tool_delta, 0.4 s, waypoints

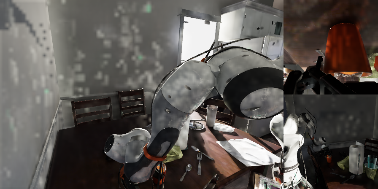R 89 543 598, 62 69 37, -51 0 86, 88. Camera 604, 0 23 97, 100 -1 0

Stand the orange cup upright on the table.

R455497468491534485501
